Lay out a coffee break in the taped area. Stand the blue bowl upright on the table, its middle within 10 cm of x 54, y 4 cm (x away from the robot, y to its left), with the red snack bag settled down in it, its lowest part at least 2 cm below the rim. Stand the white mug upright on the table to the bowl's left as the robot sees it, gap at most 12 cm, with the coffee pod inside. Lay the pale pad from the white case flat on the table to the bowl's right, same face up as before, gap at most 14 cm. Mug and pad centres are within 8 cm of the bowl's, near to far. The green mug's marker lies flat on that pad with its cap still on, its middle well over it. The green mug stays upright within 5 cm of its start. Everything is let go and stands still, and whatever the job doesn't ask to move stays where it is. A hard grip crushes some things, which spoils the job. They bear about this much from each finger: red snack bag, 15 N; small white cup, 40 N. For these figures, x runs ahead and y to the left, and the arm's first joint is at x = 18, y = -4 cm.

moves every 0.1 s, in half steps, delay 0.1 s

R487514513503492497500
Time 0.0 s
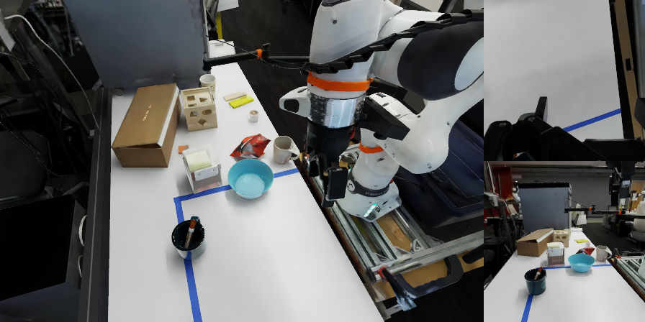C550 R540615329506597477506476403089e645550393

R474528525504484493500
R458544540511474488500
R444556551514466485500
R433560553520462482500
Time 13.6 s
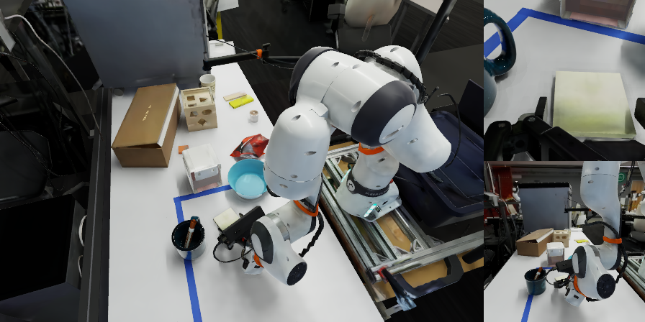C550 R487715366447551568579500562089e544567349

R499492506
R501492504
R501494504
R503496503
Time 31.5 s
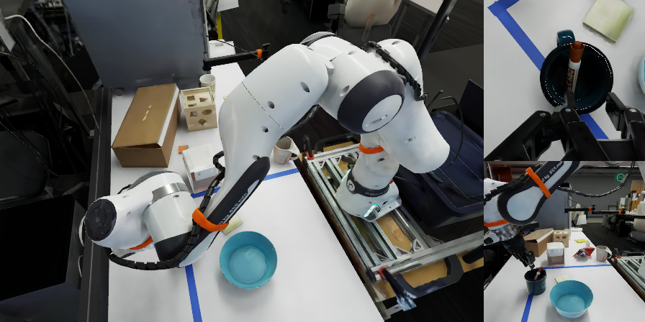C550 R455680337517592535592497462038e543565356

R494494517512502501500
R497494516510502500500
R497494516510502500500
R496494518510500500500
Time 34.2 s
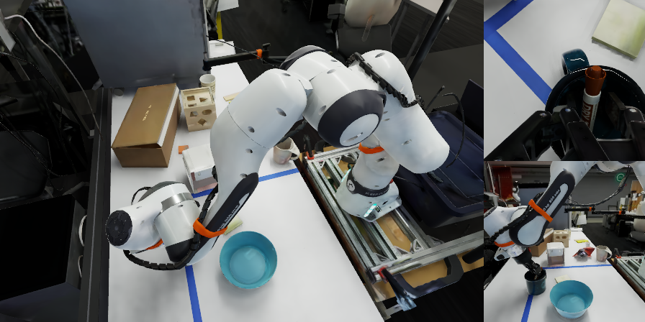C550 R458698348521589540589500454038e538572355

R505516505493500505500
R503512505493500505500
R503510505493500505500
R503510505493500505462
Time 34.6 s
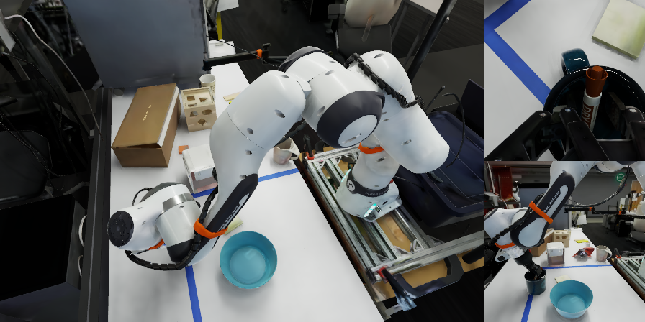C550 R458699349521589540589500454038e538572355

R503508505493500505462
R505506503495500503465
R506500499496500501475
R507496495498500502482
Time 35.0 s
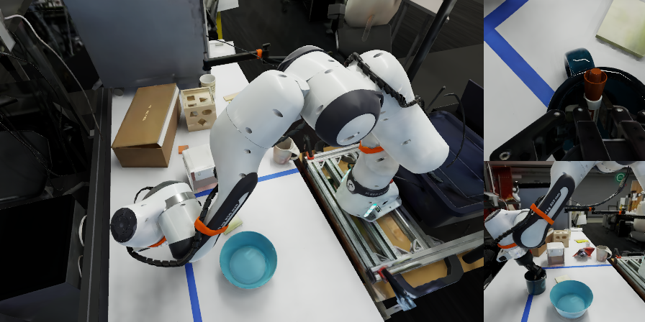C550 R457701350520590539589500454017e538572356

R507496495498500500483
R507496495498500500483
R505496497
R500496498
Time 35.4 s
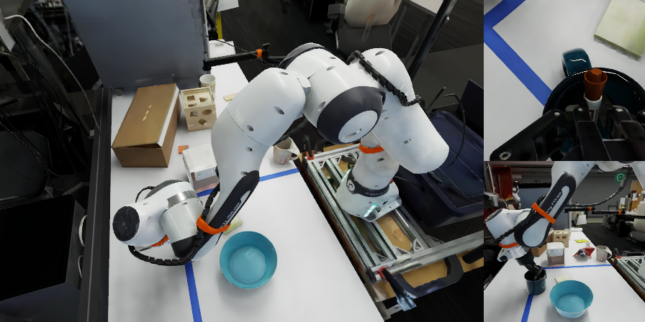C550 R458701349520590538589500454017e538571356

R498496500
hold
hold
hold
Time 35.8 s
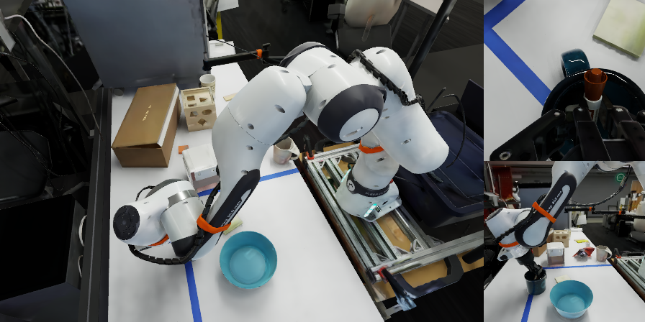C550 R458700349519591538589500454017e539570357

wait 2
R502482502
R503462505
R508422512
R512388519
R528368529492500500490
R541362536484498500490
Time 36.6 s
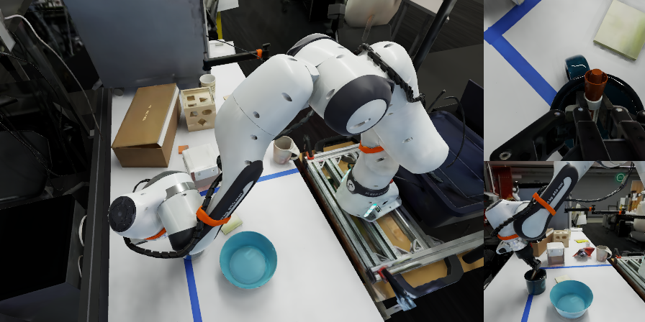C550 R457691350518591537588502453017e542565359

R566392543469496501490
R583422549457496501490
R592462547448494505490
R594490548445494506490
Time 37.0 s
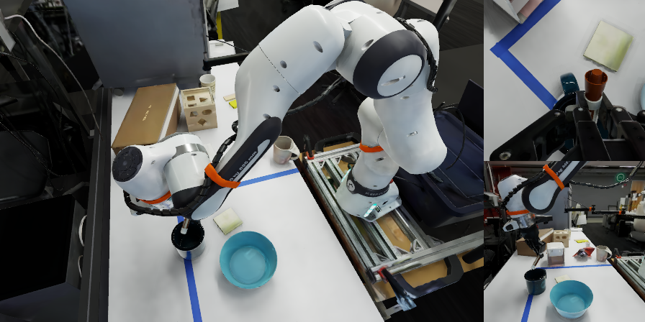C550 R462675356516596524589497454017e553553367

R593514543444494510490
R588528538444496512490
R579542532447496515490
R571552530452498520490
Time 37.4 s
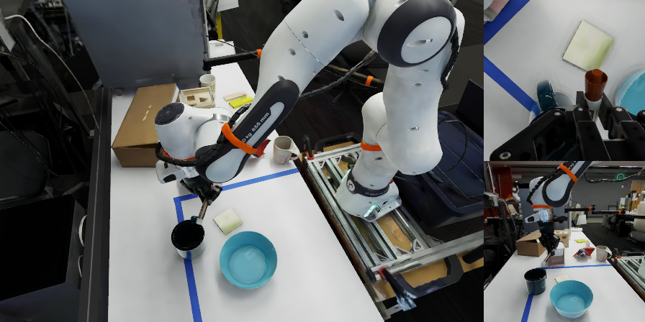C550 R474677363512599497589487456017e564545375

R560562526462498524490
R552568522469500528490
R542570515477502528490
R534570514484502527490
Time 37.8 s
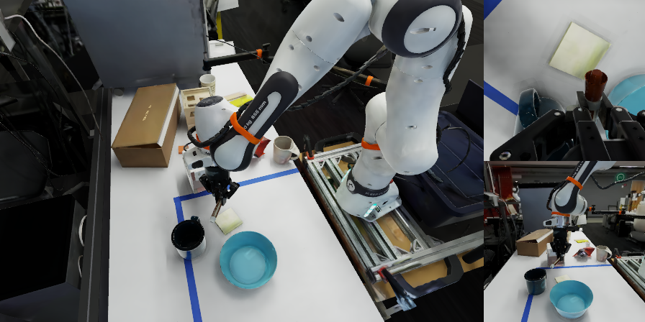C550 R483687367501597476590488457017e568543379

R522568511488502524490
R512572511491502523490
R502576509492500519490
R494576507492500517490
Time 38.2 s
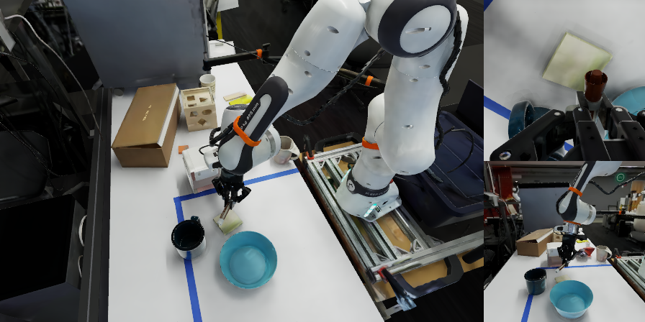C550 R489696369489594469589496455017e566544379

R489564504493498511490
R483558502494498507490
R474548498497498505490
R468542497499498506490
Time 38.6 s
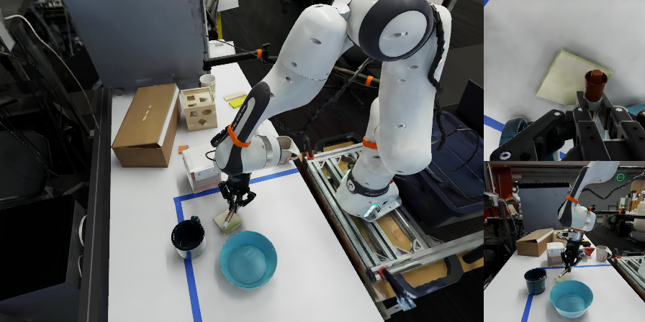C550 R492704370485593466589498455017e560547381

R468536495499498506490
R470534495
R470534497
R471534500
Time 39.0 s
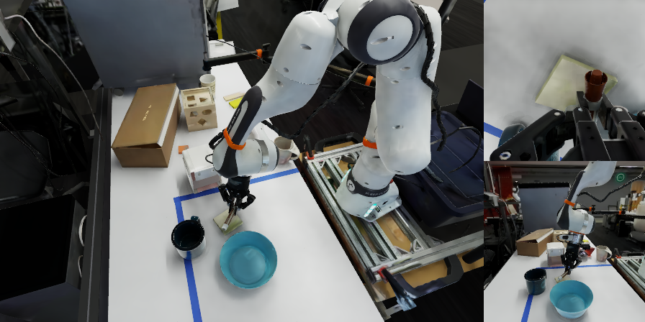C550 R492708370485593466589498455017e556549382

R471534500
R472532498
R472526498
R472520498
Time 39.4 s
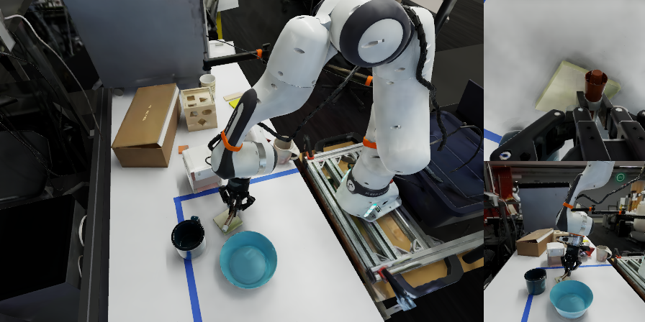C550 R491710370485593466589498455017e554551383

R474516498
R474514498
R474512498499500504519
R478512499499500504519
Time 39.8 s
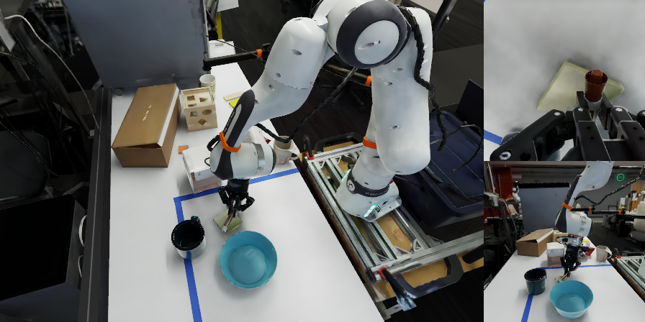C550 R490711370484593466589499455017e552552383

R485510501500500502519
R492508500500500500510
R498504500
hold
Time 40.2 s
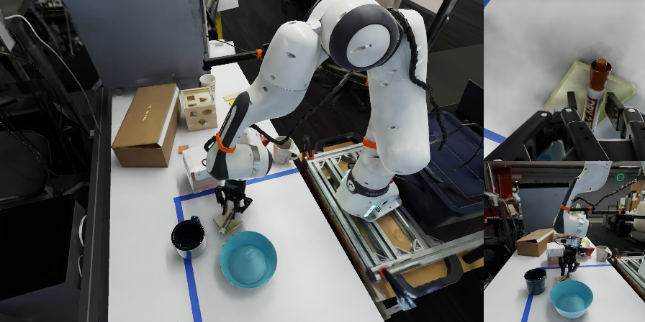C550 R488713370483592465589500455036e550554384

R502496500
R504496501
R504496501
R504496501
R504496501
R504496501
R504496501
R504496501
R504496501
R504496501
R504496501
R504496499
R504496499
R504496499
R504498499
hold
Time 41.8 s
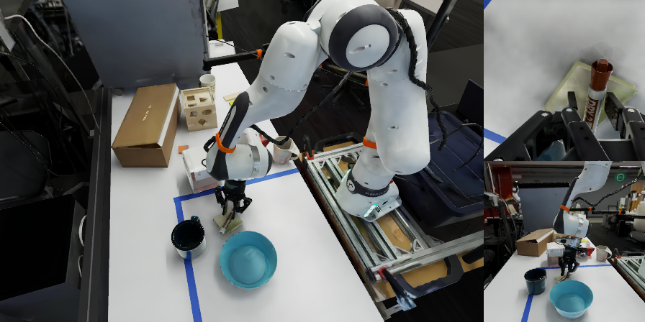C550 R488713370483592466590500456035e550554384

hold
hold
hold
hold
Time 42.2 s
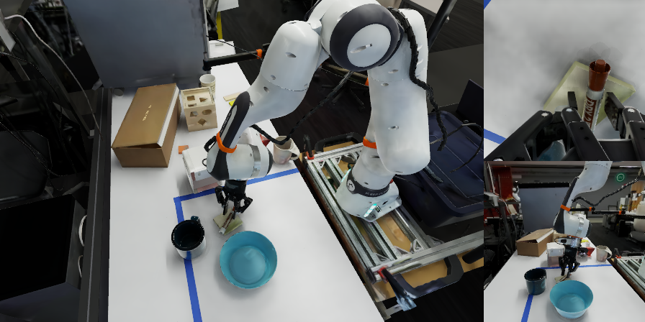C550 R488713370483592466589500455035e551553384

R501480504
R504458509
R517444516500490498500
R529436517499480494500
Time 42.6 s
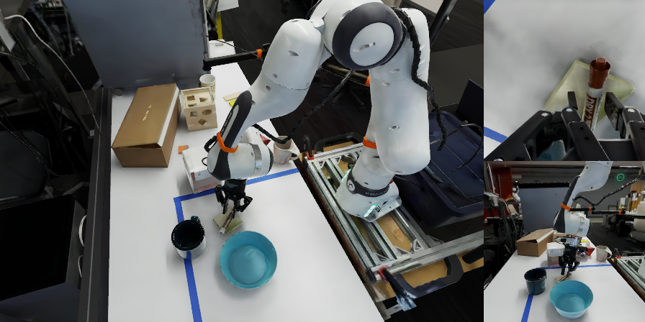C550 R488711371484593467590500456035e552552383

R547440519500468490540
R557446521501460486540
R560454524503454486540
R560458526505452487540
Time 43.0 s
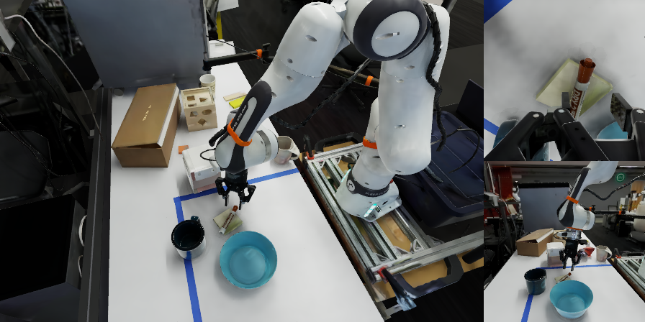C550 R494702375495595468597496474057e561546383

R555464529507452487532
R553468530508450490523
R548470531510450490514
R544472532510450492505
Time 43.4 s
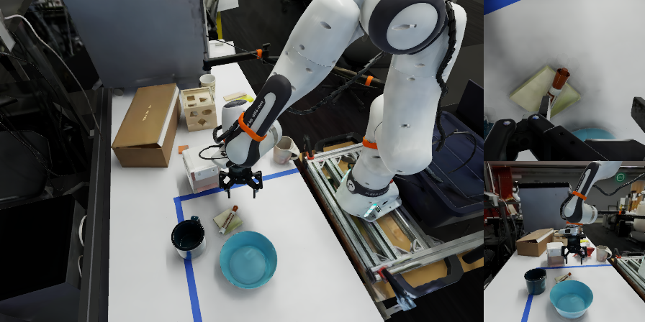C550 R500698379506596473600492496086e567543383

R542474534510450490500
R539476535510448490500
R536480539510448490500
R534482540510446490500
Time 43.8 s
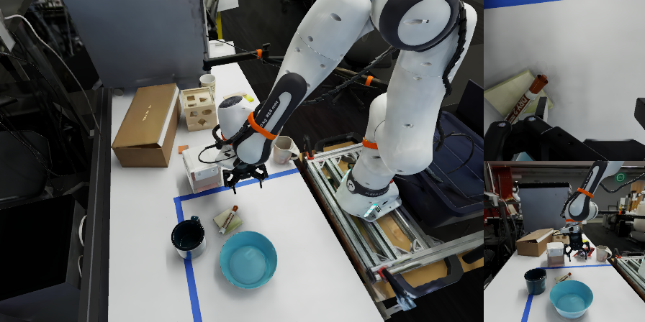C550 R506695385516597484597488520089e571542383

R533482544510446490500
R531484546511446488500
R530484548511446488500
R528486549511446486500
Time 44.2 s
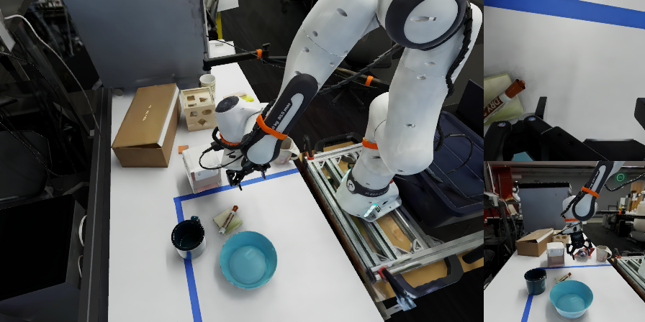C550 R510693391522597497588481543089e573541382

R526488549514448485500
R524488550514448483500
R521490552516450481500
R517492553516450481500
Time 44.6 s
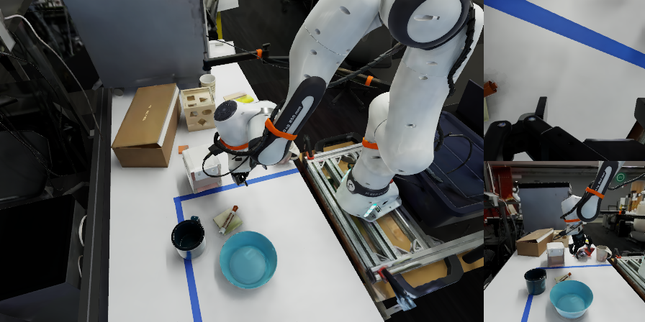C550 R513692398527596512573471562089e574540382

R514492556519450480500
R512494558521452480500
R509498559523452479500
R507502561525454479500
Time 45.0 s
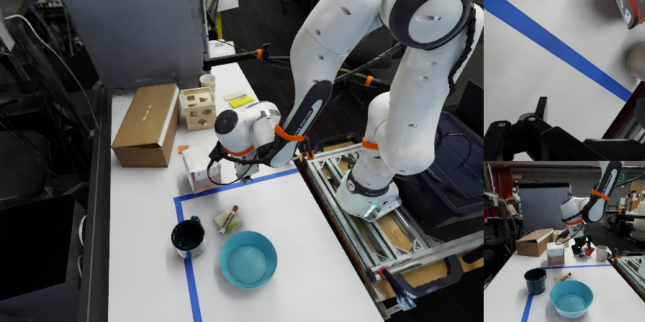C550 R515691405528591530554459573089e574541382

R505508561527456479500
R505512561529458480500
R503516562531460480500
R502518564533462481500
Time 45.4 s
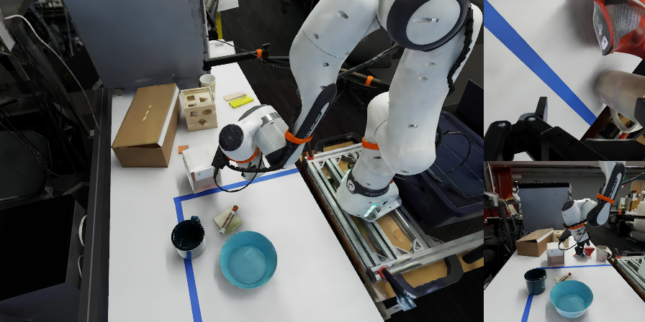C550 R515690414524584549533445577089e572541382

R497520567535462483500
R495520569534462485500
R493522566531464489500
R495522560527470490500
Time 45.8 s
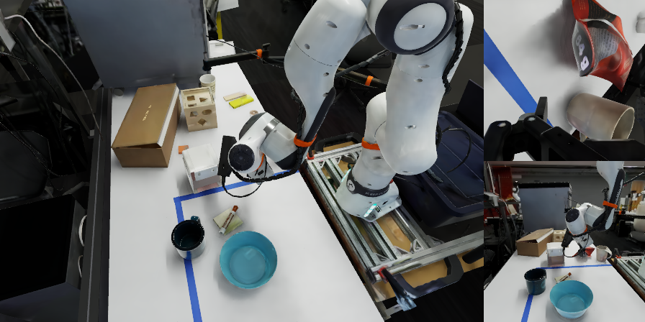C550 R514691422515573567514432572089e568543381

R496520554522476493500
R496518544518482494500
R498516538516486493500
R498514534513490495500
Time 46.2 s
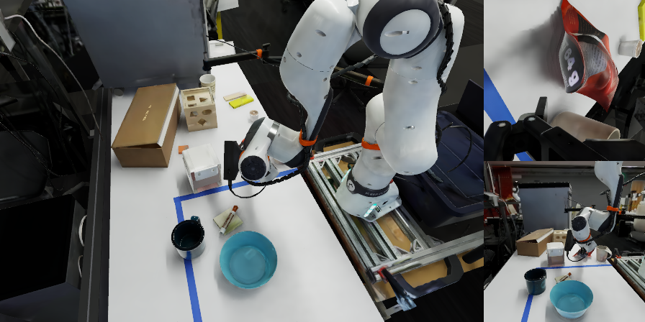C550 R513693428505566575504425566089e564545381

R499514533512490494500
R499514533512492494500
R501516533510492494500
R501516531510492494500
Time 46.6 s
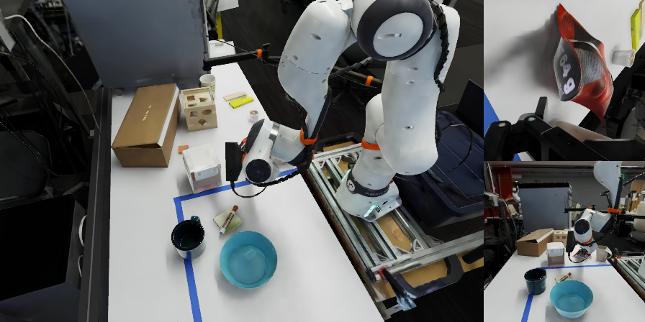C550 R512694431501563577500423563089e563546382

R503514525507496495500
R504512519507498495500
R505510515505500495500
R505510515505502495500
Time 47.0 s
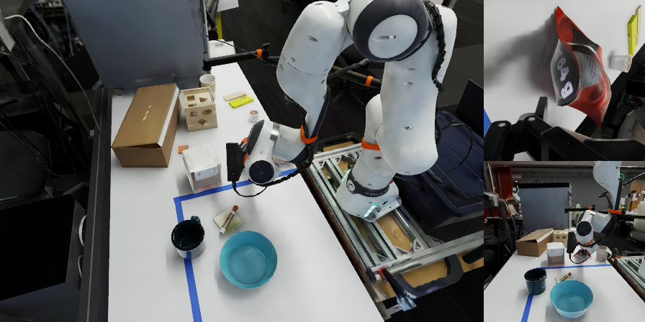C550 R511695433498562579499421562089e561546382

R505508515505502495500
R503508513505502495500
R498506510
R495504505
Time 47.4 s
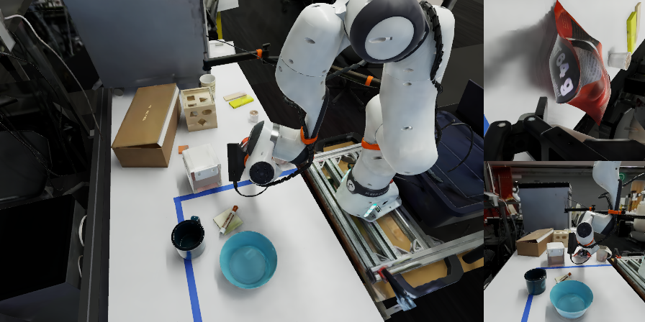C550 R513695434499561580498420561089e560547382

R491502502
R494500501
hold
hold
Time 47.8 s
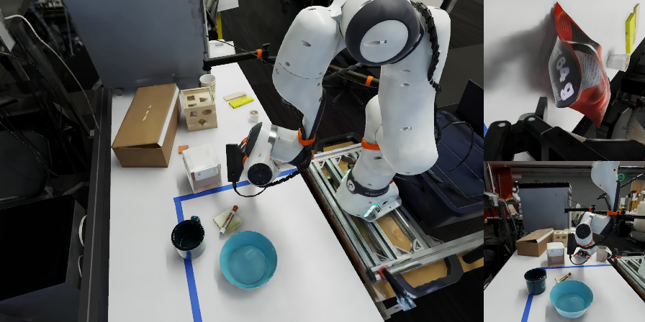C550 R512696435500560580497420560089e559548382

hold
R504498499
R504498499
R504498499
R504498499
R504498499
hold
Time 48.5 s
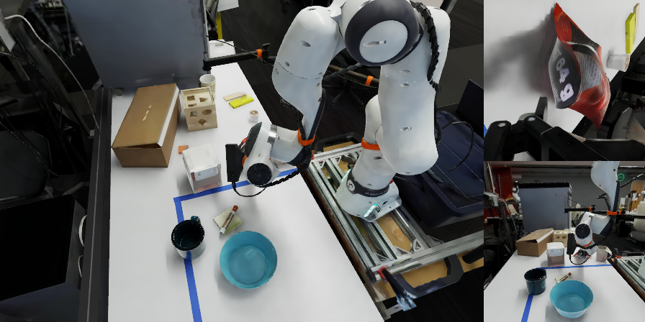C550 R512696435500560580498420560089e559548382

hold
R501514513
R503528525
R500530527
R495538532
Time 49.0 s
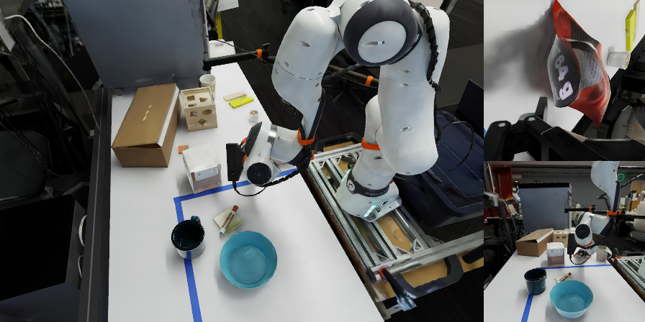C550 R513696436501559580498420559089e558548382

R489540532
R487542532
R488540528497500505500
R487538520495500505500
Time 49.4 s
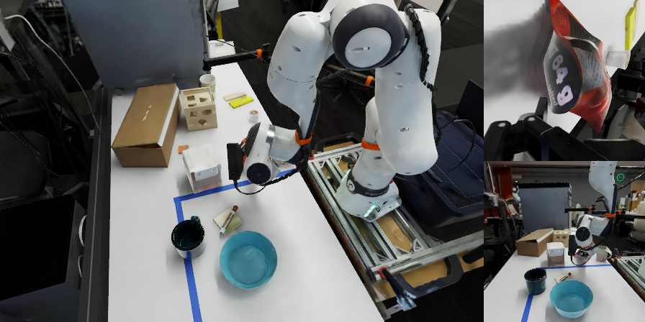C550 R514699441502558582497418558089e555550383

R488534516493498505500
R486534515493498505500
R488532518493498505500
R490532518493498505500
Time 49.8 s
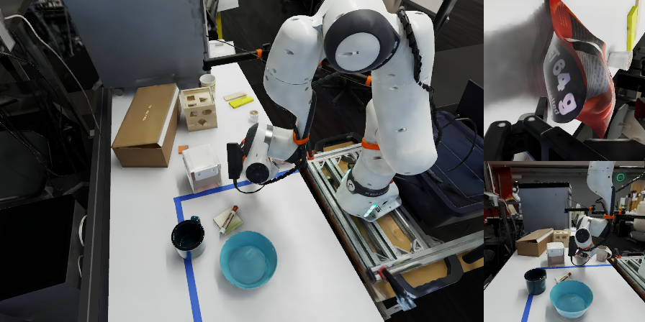C550 R513701443502557582497418557089e552552384

R490532516493498505500
R490528510493498505500
R488526506493498505500
R489522502493498505500
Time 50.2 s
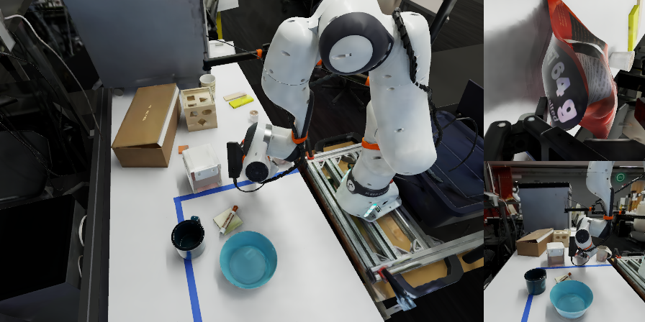C550 R513702445503557582497418557089e551553385

R490522500493498505500
R490520500493498505500
R490520500493498505500
R491518502495498505500
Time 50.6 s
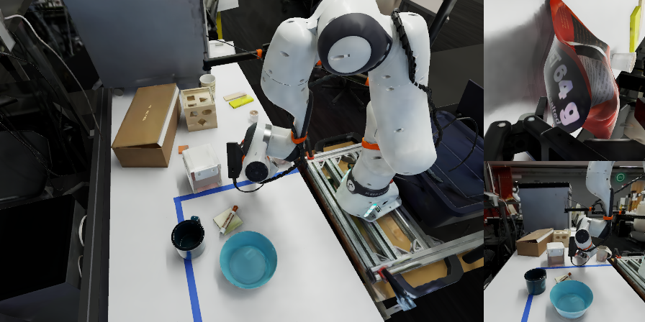C550 R513703445502558581498419558089e550554385

R495512503
R498508502
hold
R499500496
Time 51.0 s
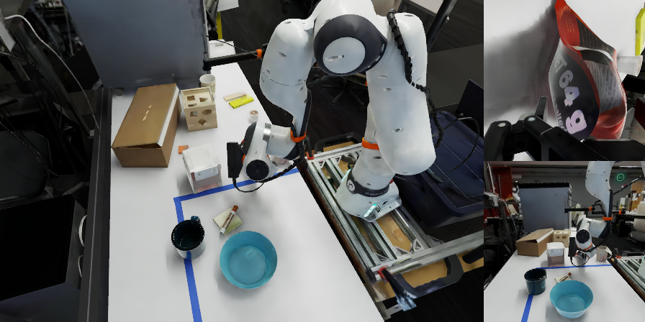C550 R512705446501560580499420560089e549555386

R499498496
R499496496
R499496496
R498496498
R500496498
R500496500
R500496500
R500496500
R500496500
R500496500
R500496500
R500496500
R500496500
R500496500
R500496500500500498482
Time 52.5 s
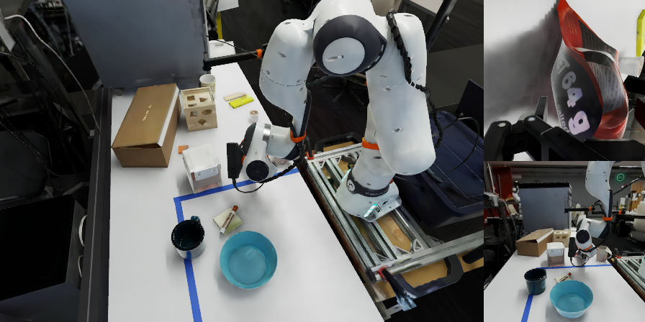C550 R512706445500560580499420560089e549555386

R500496500500500498482
R502496500500500498485
R502496500500500498495
hold
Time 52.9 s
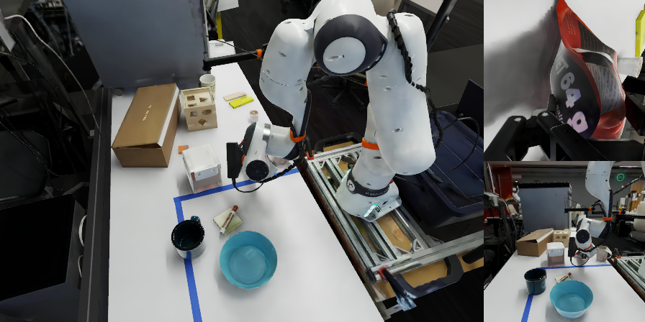C550 R512705445500560580499420560071e549555386

hold
hold
hold
hold
hold
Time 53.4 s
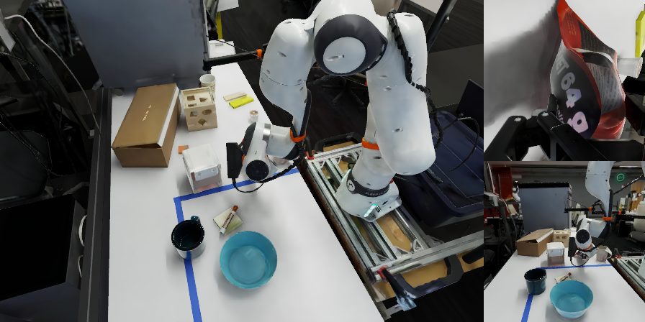C550 R512705445500560580498420560071e549555386

hold
hold
hold
hold
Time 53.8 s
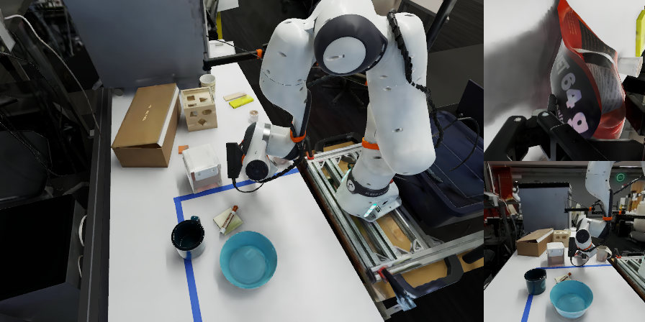C550 R512705445501560580498420560071e549555386

hold
R502478500
R502456500
R500414490
R500382482502500502500
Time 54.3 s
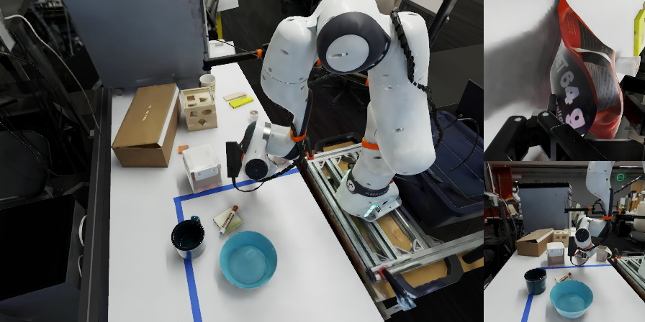C550 R512703445501560580498420560071e552553386

R502400482
R505432485
R512466490
R511490496
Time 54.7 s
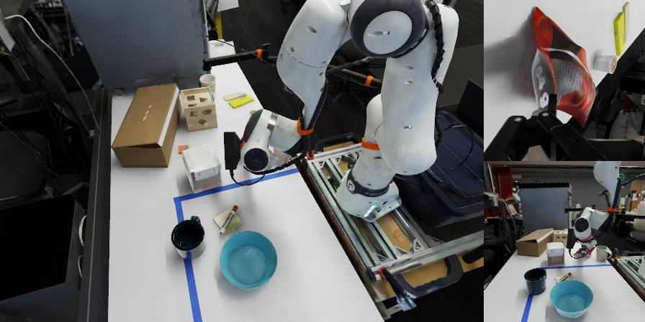C550 R511690443500560580499420560071e563545384

R509502498
R504504501
hold
hold
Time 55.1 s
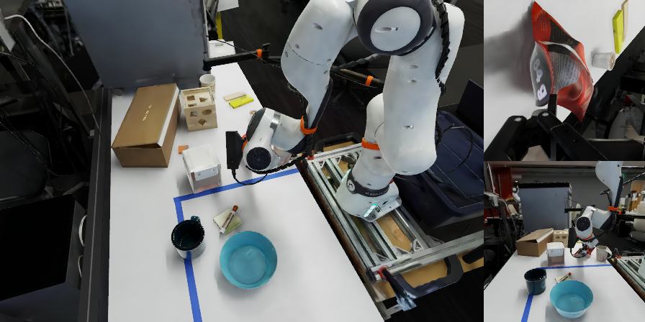C550 R512689443501560580499420560071e565544384

hold
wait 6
R500522498500496502518
R502542498500492502518
R503562505502488502515
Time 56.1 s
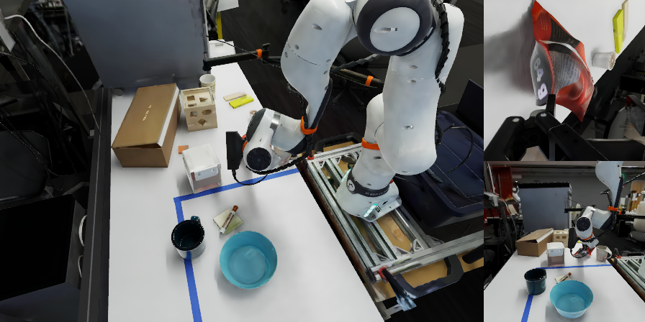C550 R512690443500559580498420559078e564545384

R504574511499488504506
R501570513497490503500
R497560522495494503500
R490548528495496503500
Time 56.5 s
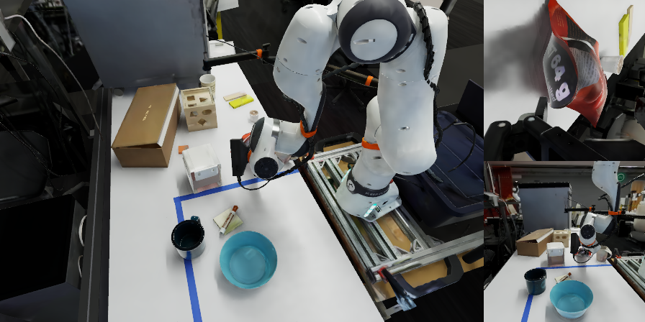C550 R514697444496557582495418557089e558549385

R487540532493498505500
R487534530493498505500
R488528524491500504500
R491526521491500502500
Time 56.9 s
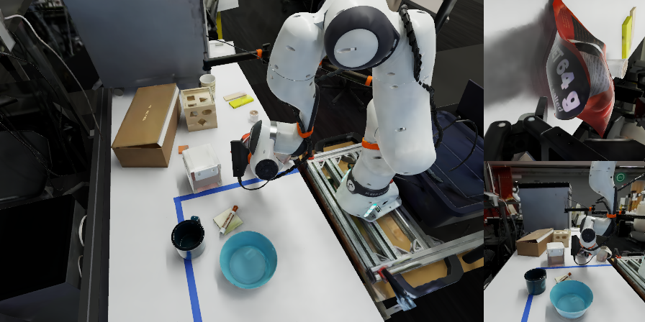C550 R514701447495557582495418556089e553552386

R490526518491500502500
R491526521491498502500
R491528521491498502500
R494526519491498502500
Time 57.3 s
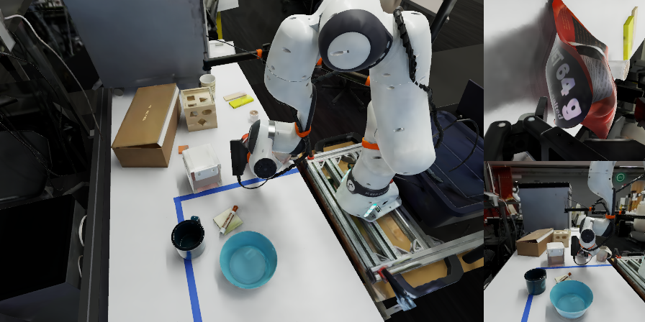C550 R513702449495557582495418556089e551553386

R493522513493500503500
R494518509493500505500
R493516505493500505500
R493514505491498504500
